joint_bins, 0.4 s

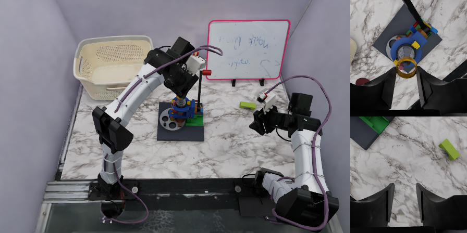R joints -16 55 49 -52 -38 -45, 232 -283 177, 58 47 -67, 64 -77 1, 41. L joints -41 114 127 -75 6 7, 330 20 252, 30 -37 -88, -75 -66 3, 38. Camera -168 55 940, 49 -1 -87, -1 -100 1

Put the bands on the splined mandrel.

128 128 128 128 128 128 117 128 125 121 134 128 128 99
